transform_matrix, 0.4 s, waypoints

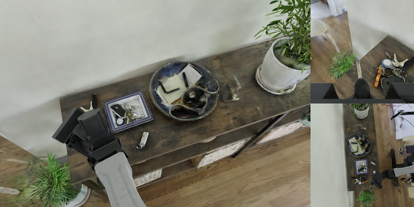R 444 139 88, 57 54 -62, 71 -71 4, 25. Camera 152 3 757, 47 -16 -87, -32 -95 0
matrix: 0.422 0.707 0.568 0.444 0.463 -0.707 0.535 0.139 0.780 0.037 -0.625 0.088; gripper: 0.025

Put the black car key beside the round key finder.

matrix: 0.513 0.508 0.692 0.415 0.326 -0.861 0.390 0.143 0.794 0.025 -0.607 0.075; gripper: 0.000
